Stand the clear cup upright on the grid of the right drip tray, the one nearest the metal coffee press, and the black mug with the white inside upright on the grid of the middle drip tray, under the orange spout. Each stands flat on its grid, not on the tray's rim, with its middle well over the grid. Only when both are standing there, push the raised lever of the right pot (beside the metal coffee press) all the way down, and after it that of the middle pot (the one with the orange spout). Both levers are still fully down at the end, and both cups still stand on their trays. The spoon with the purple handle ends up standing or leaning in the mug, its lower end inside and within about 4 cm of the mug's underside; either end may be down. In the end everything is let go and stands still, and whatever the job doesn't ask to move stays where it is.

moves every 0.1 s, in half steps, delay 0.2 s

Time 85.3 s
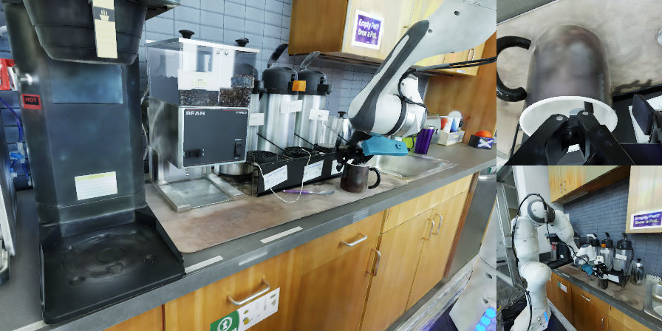C517 R584570480484588545404496474042e616442370

R504496507506500499469
R505498505506500499479
R505498503504502499489
R505498503504502499489
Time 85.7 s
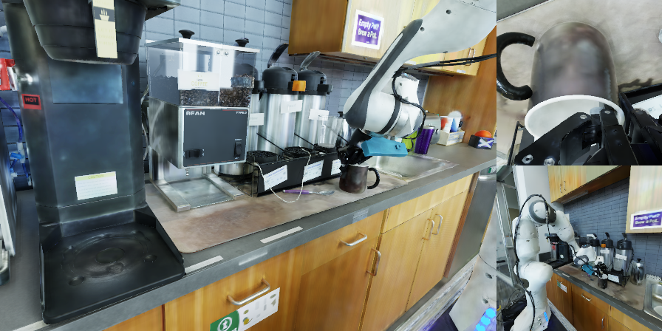C517 R584570480483587546404495474011e615442371

R504498501502500500489
hold
hold
hold
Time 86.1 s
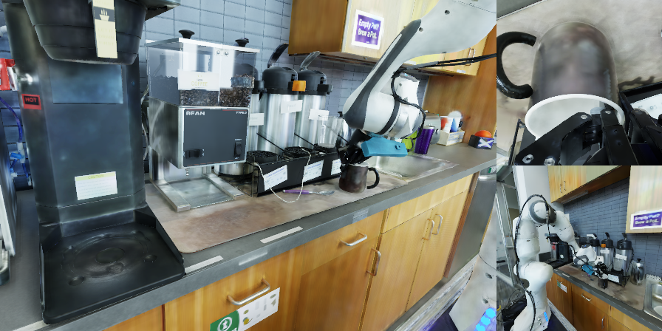C517 R585569481484587547404496474011e615442371

hold
R501476494
R500452492
R485408497500498500490e545488421
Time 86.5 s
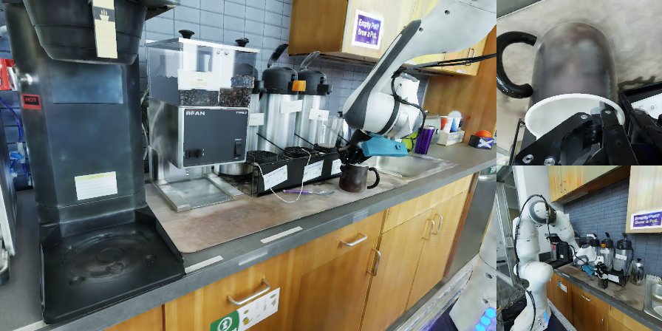C517 R585569481484587547404496474011e615442370

R471368498498494502490e554486397
R462334504500492502490
R472360504500494502490
R470358504500494500490
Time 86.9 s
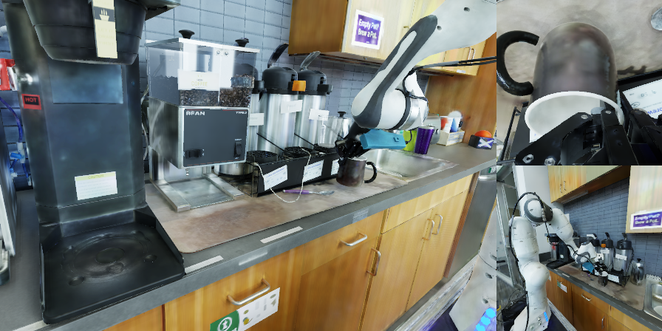C517 R581559482482587547405497470011e618441364

R459368500498492498490
R443362502497490496490
R431378500497492496490
R424398499499494496490
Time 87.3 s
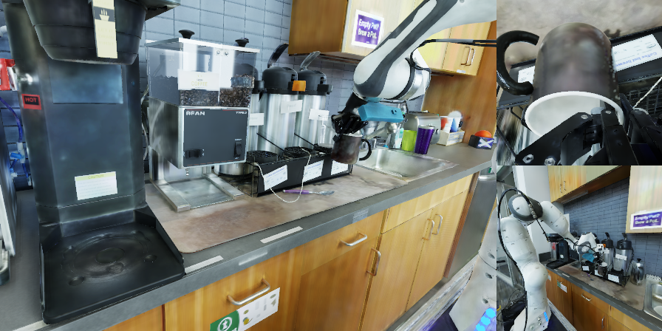C517 R573541483478586546407495465011e623441355

R422420496499494496490
R444446497
R446466513497498495490
R443482530497498495490
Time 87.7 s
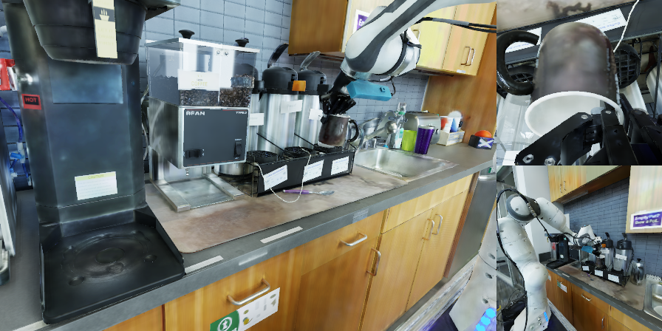C517 R561529483475585546409495460011e622441353

R432492547497496495490
R443496542497498495490
R445504548
R447506550497500496490
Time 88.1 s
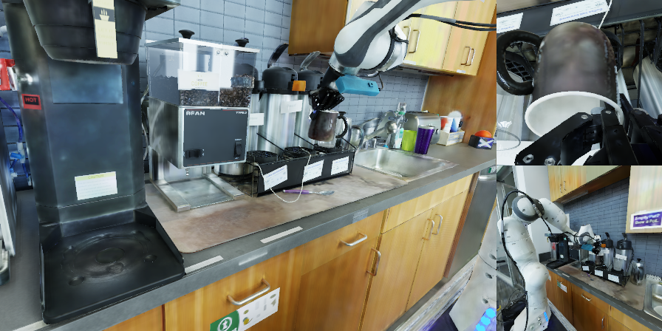C517 R552528486474586545410496456011e619441357

R449506551498498498490
R453504549
R458500543
R467496536
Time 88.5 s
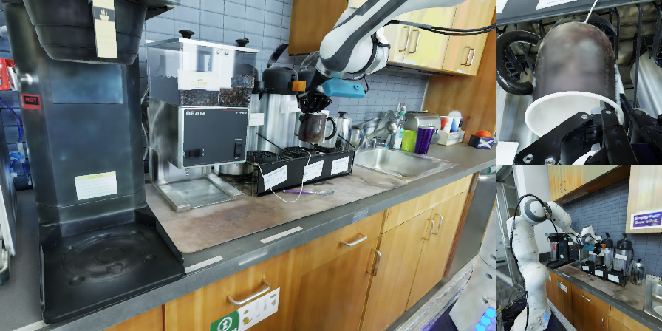C517 R546532491475587543411496455011e614441365

R475496528
R482498520
R485500517
R487500515
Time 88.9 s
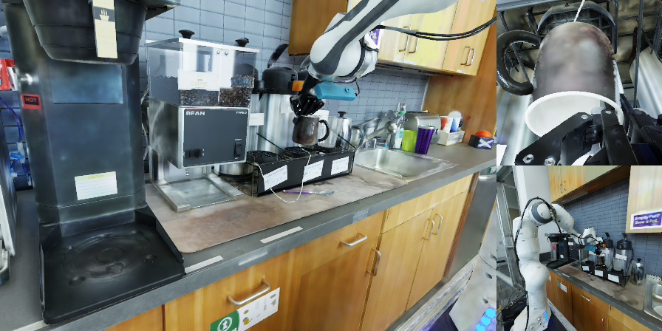C517 R542534495475587543411497455011e610442369

R487500515
R487500515
R488496513
R490490512
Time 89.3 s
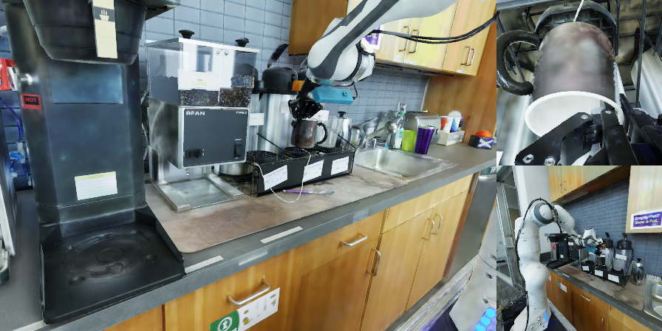C517 R542537496475587543411497455011e609443371

R490484510
R492482510
R491480508
R491482508
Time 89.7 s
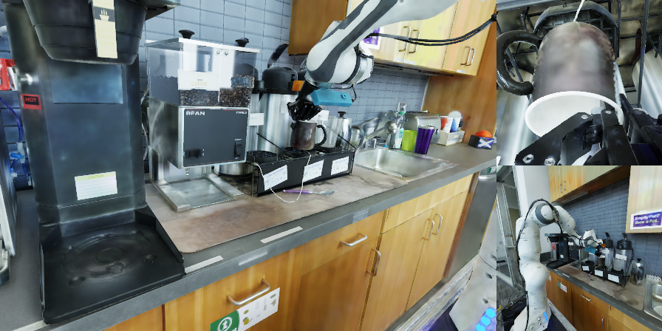C517 R541538496475587543411497455011e608443372

R493484508
R499490504
R502496502
R506502501
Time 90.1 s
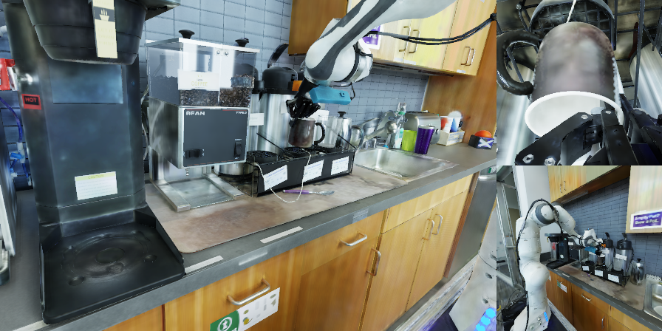C517 R540536497474586544411496455011e608443372

R504504499
R504504497
R501502496
hold
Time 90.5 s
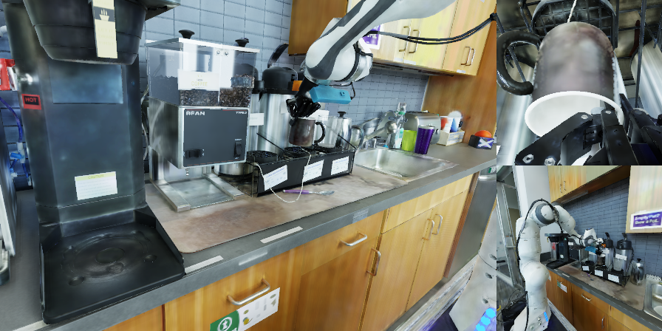C517 R540536497474586544411496455011e608443372

hold
hold
hold
R500514502
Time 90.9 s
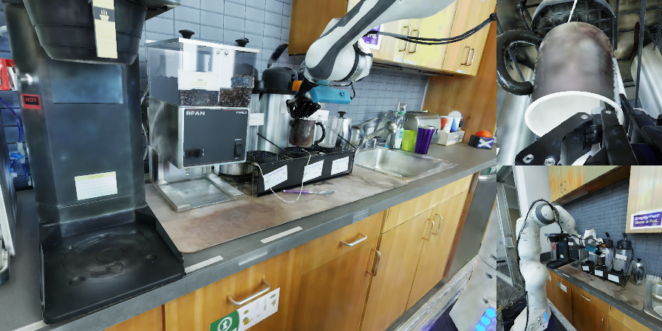C517 R540536497475587543411496455011e608443372

R501528504
R501532504
R501532506
R499526506
R499520506
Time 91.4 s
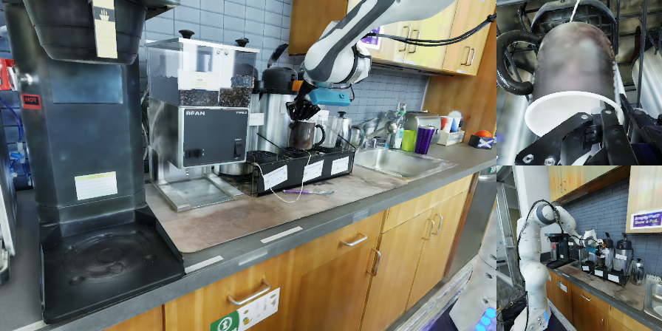C517 R541540497475588542411496455011e607444373

R499512506507498503490
R499508504504498501490
R501510504504498501533
R501510504504498501533
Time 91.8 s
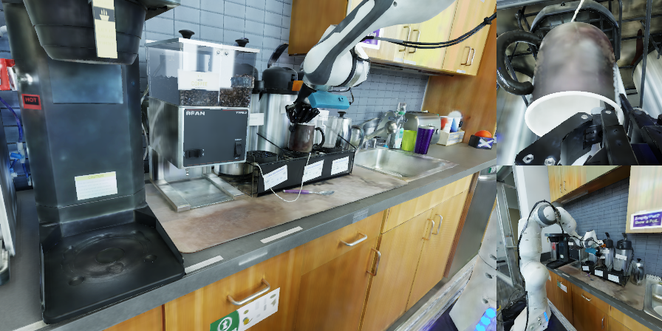C517 R540541497475588542411496455011e607444374

R501510504504498501533
R500510502504500501523
R502514500502500502513
R502514498
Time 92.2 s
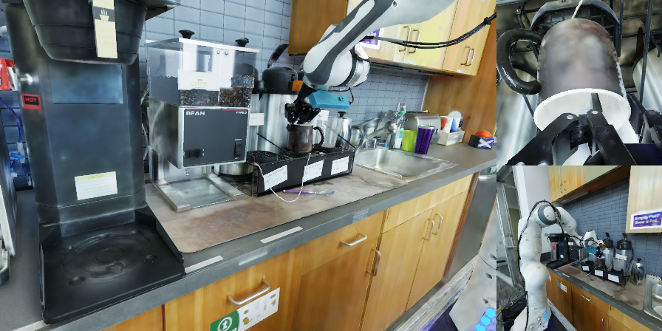C517 R540540498475587543411496454039e606444374

R503512495
R503506495
R501502496
R501498496
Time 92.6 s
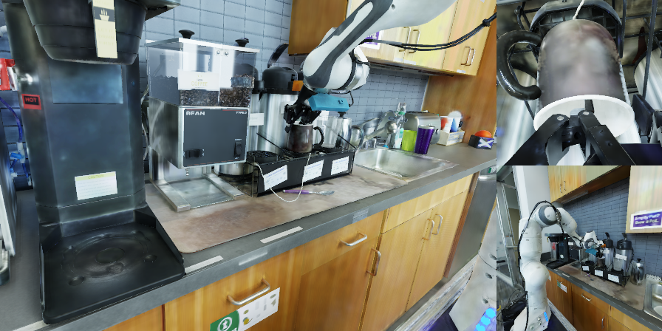C517 R540542498474587543411496454043e606444375

R499498496
R500496498
R500496498
R502496498
R506464489
R512430479
R521414465496506501500
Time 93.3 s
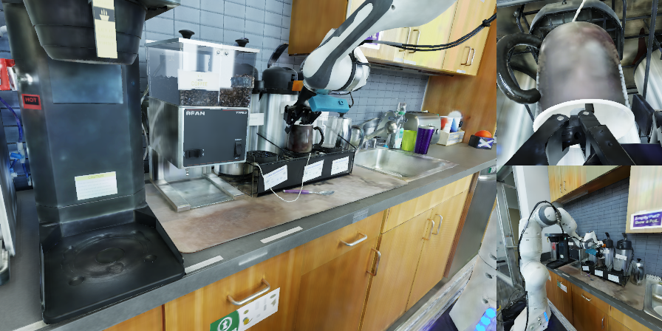C517 R540542498474586543411496454043e607444374

R531412451490510502500
R539434443482524504500
R545458440477534507500
R547484439473542508500
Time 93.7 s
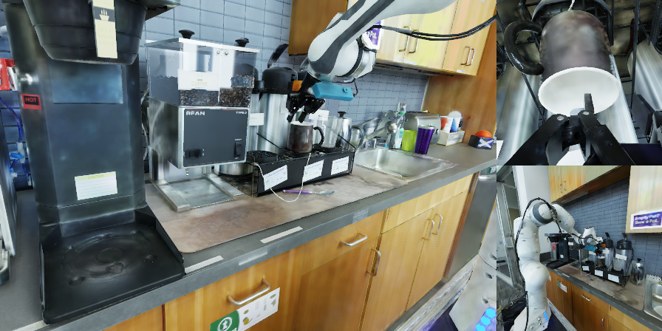C517 R542529494472586543410492458043e611442368

R547498441471546508500
R545508444469546508500
R544514446469548508500
R540520449469548510500
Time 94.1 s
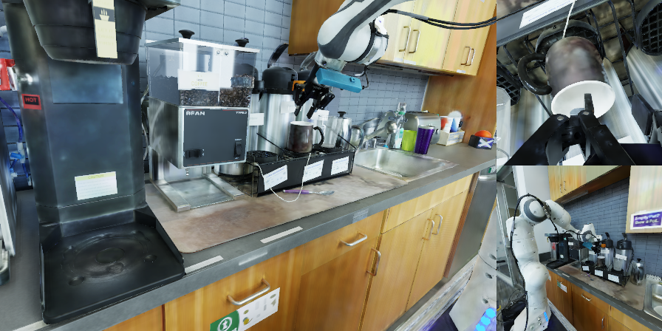C517 R547527487475590537404482478043e615441362

R535526452470548512500
R529536455468548513500
R528544457468550513500
R524548460468550513500
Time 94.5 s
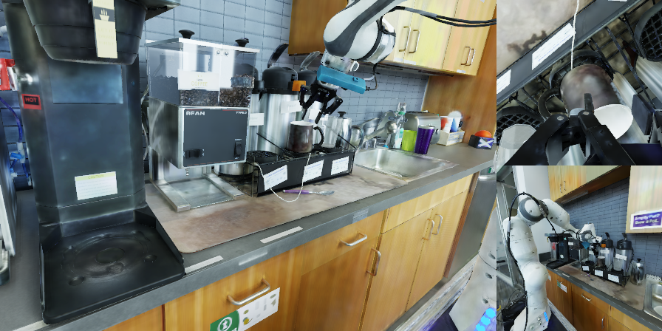C517 R552531481476592530403474503043e617441359

R523550463468550513500
R521550465468548513500
R522552467468548513500
R520554469468548513500
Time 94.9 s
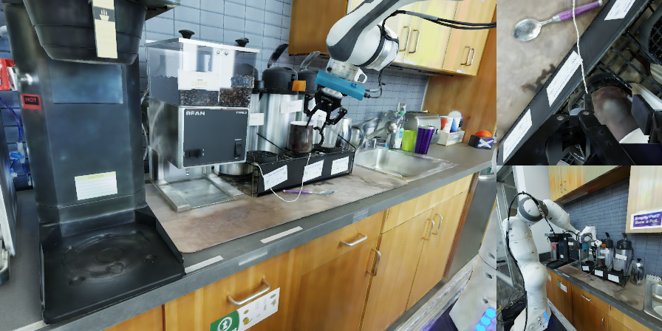C517 R555539476475594522409469529043e617441359

R520556469466550513500
R519556472466550513500
R519556474466548513500
R519556474466548513500
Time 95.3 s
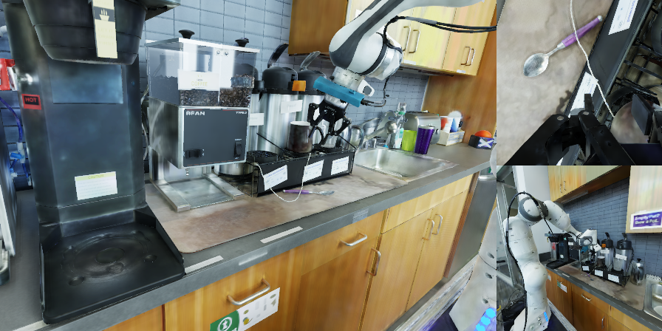C517 R557546472471594515422467553043e617441360

R519556474466548513500
R517556476466548513500
R516556478466548513500
R512556481466548513500
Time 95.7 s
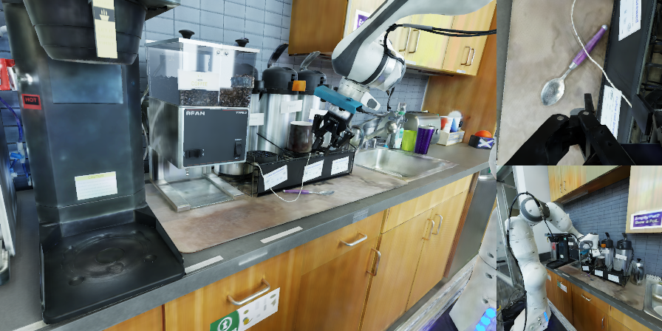C517 R560555468466594509438471573043e616441363

R511556483468548513500
R508558488468548513500
R507560492468550513500
R504558499470546512500
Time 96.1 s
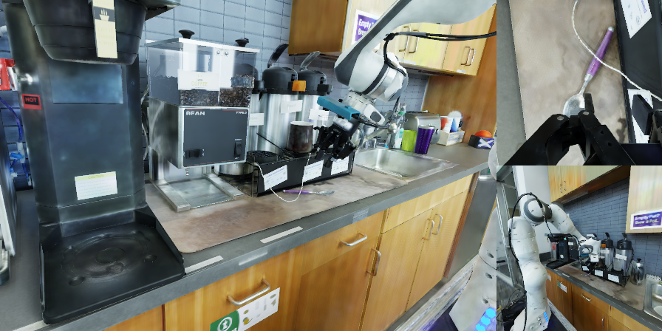C517 R561563465460592504459479589043e615442366

R503554504473542510500
R501546506477536507500
R499532506482526504500
R500524508484522503500
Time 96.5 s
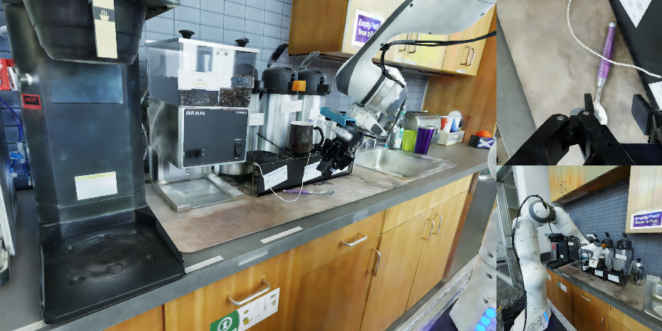C517 R562571463454589501479489597043e613442370

R498520509487520505500
R498518511487520505500
R498520511487520505500
R498522511486520503500
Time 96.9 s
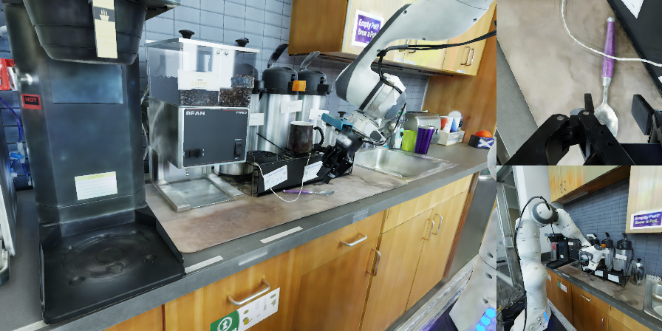C517 R562574463452588500488493599043e611443373

R498522509486518503500
R498516511490514502500
R498510511492510502500
R497504513494508501500
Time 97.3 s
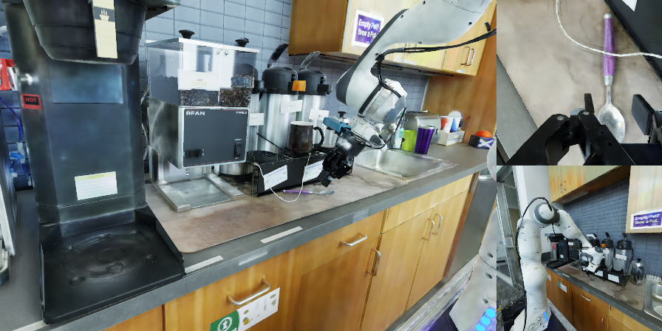C517 R562577463450587499495497600043e611444375

R497502513496506499500
R497500513496504499500
R497500513496504499500
R496502511
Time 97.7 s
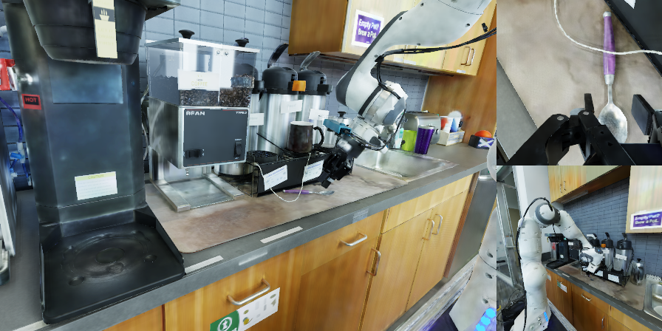C517 R562577463450587500496498600043e610444376

R496502509
R496502503
hold
R499500496
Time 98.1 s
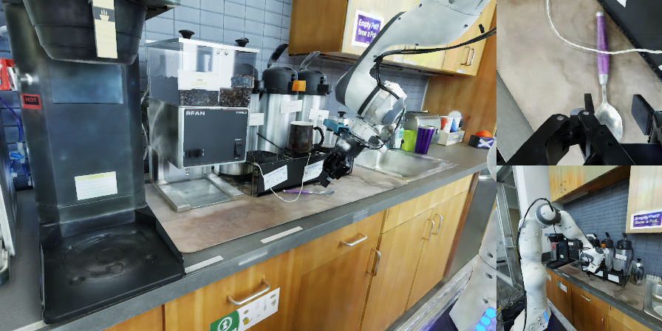C517 R562577465450587500499499600043e610444377

R501498494
R501498494
R501496496
R500496498
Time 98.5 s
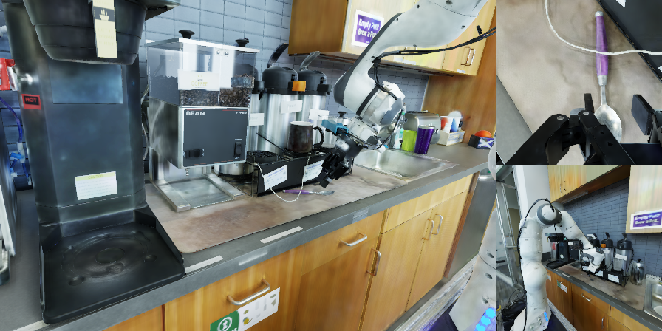C517 R562578465450587499498500600043e609445377

R500496498
hold
hold
R491516498
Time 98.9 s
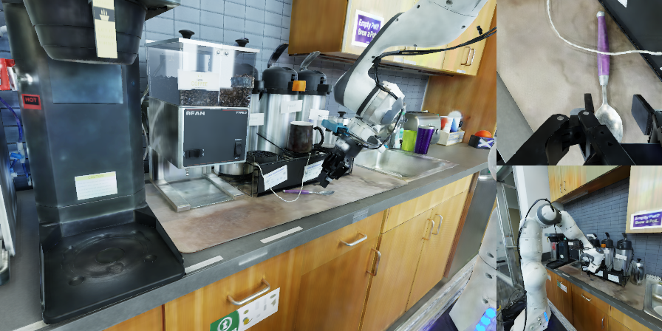C517 R562578464450587499497500600043e609445378

R482534500500496500500
R477542499
R474546501
R477540507
R480532510
R484524513507500503500
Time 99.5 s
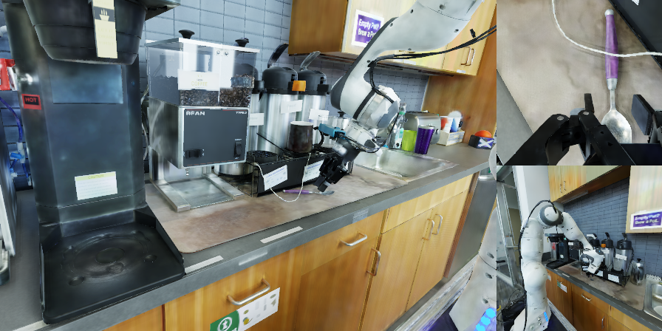C517 R559582463451587495495503600043e607446380

R487520515507502503500
R490516512507502503460
R492514512506502501460
R494512511506500501460
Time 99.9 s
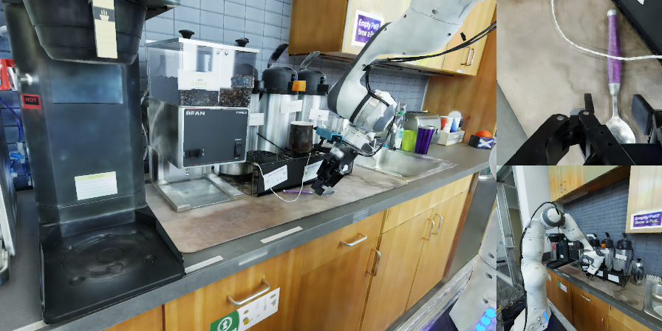C517 R558584463450587495495503600041e606447382

R494512511508500500470
R494512511508500500479
R494512509506502501489
R495512507506502499489
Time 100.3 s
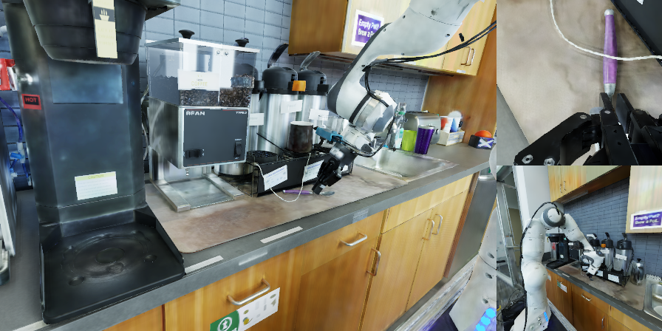C517 R558584463450586496495502600012e606447382

R499512504504500499489
R502512502
R504512501
R504512499
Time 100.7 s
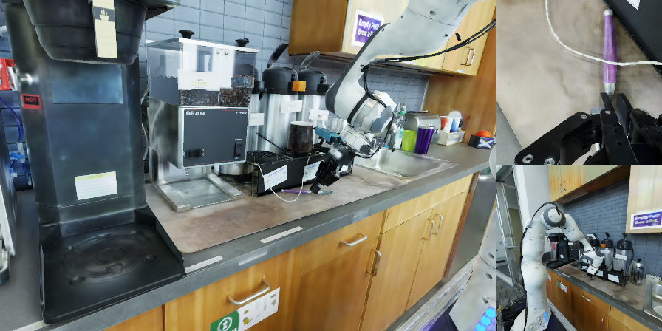C517 R557584464449586498495499600012e605447383

R504512499
R514506499
R523500501
R547500502
R571498506
R589498504
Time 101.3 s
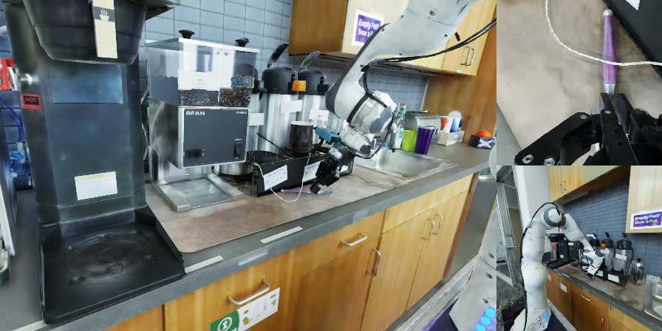C517 R557584465449586498495499600012e606447383

R598498500
R500500500500500500490
R500500500
R482500492
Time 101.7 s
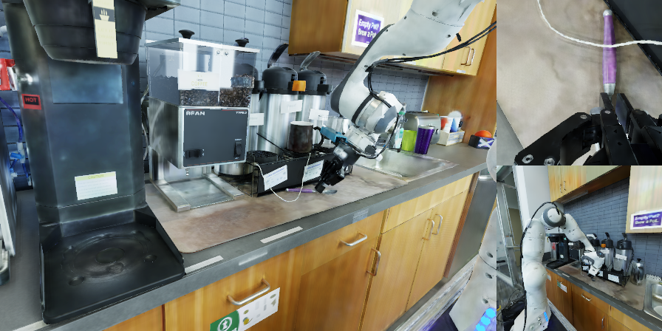C517 R563584468449586501497497600012e607447383

R486500493
R493500495
R495500497
R497500496
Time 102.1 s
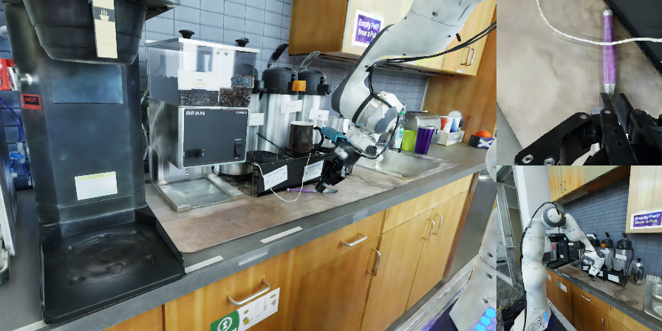C517 R562584467449586500496497600012e607447383

R497500496
hold
hold
hold
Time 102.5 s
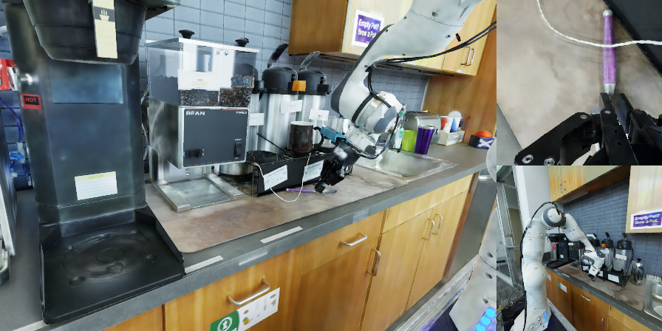C517 R561584467449586500496497600012e606447383

hold
hold
hold
R504500499500500500515
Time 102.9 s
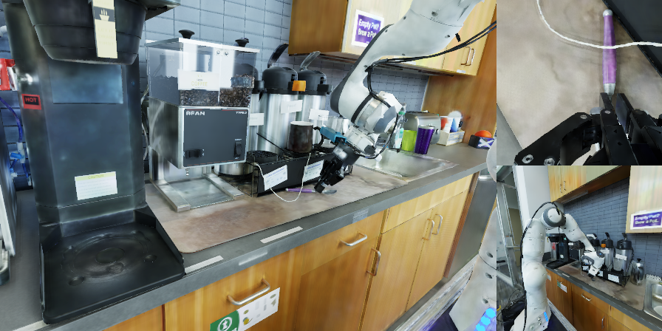C517 R561584467449586500497498600012e606447383

R504500499500500500515
R504500499500500500515
R502496500500500500506
R498492502
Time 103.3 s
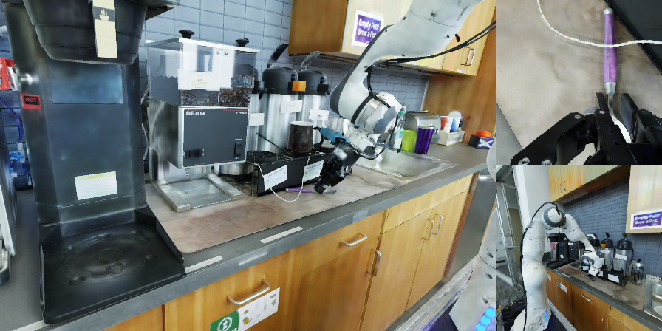C517 R561585466449586500497499600027e606447384

R498490502
R498490502
R498490502
R498490500
R500492500
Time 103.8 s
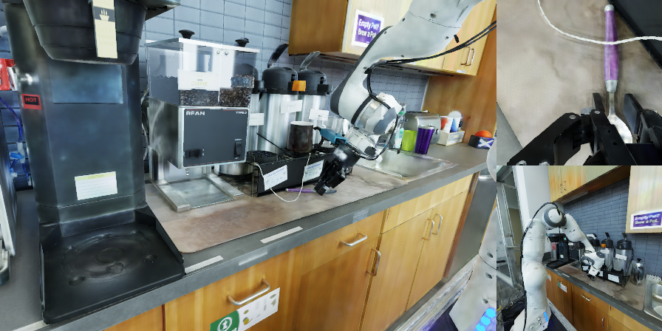C517 R561585467449586500497499600027e606447384

R500492498
R497498496500502500500
R495504495498506498500
R495508495495506497500
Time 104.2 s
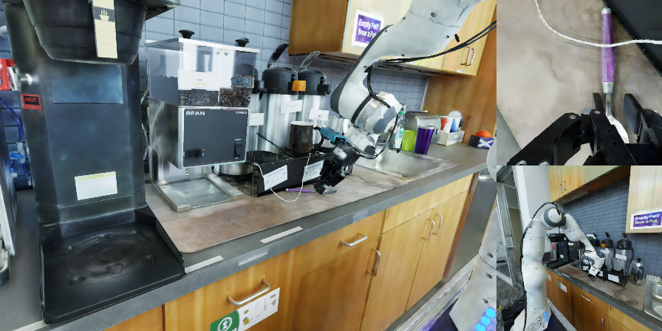C517 R561584467449586500497498600027e606447384

R495510495495506497500
R499510496
R502510498
R504510499
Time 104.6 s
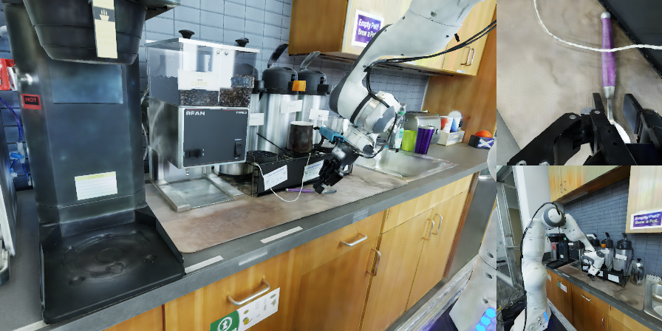C517 R560584467449586500499500600027e606447383

R504510499
R504510499
R504510499
R504510499
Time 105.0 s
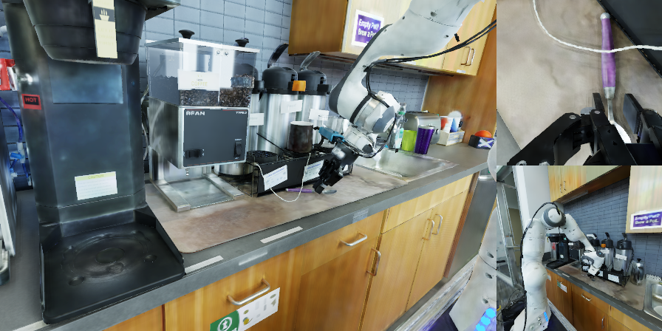C517 R560584467449586500500500600027e606447383

R502510498
R500506498
hold
hold
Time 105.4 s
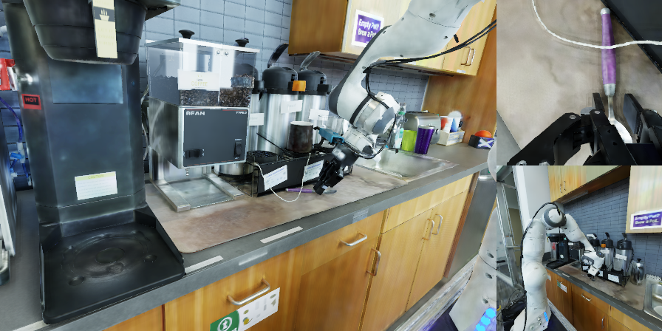C517 R560586467450587500500500600027e606447384

hold
R498500500500500500474
R500500500500500500474
R500500500500500500476
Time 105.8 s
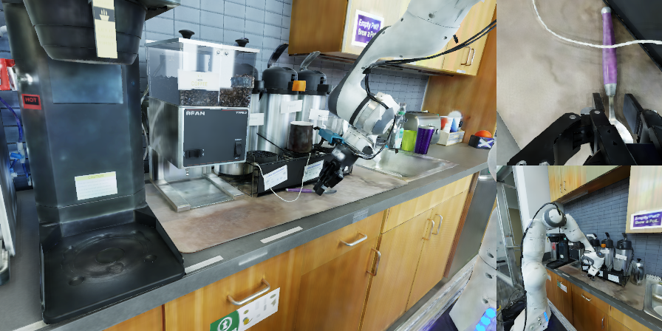C517 R560586467450587500500500600024e605448384

R500500498500500500486
R502500498500500500489
R502500498500500500489
R502500500500500500489
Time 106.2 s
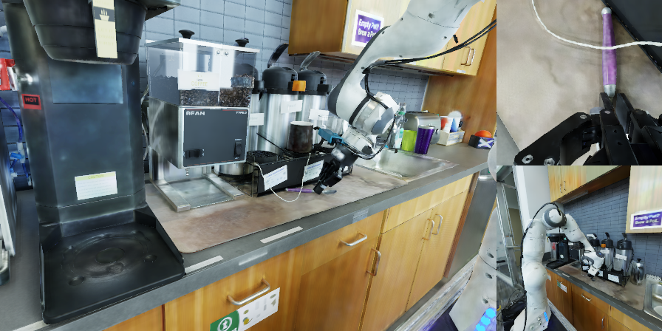C517 R560585467451587500500500600012e605448384

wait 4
R502496500
R504492499
R508488500
R511484502
R515482503
R519480502
R517478503
R510478500
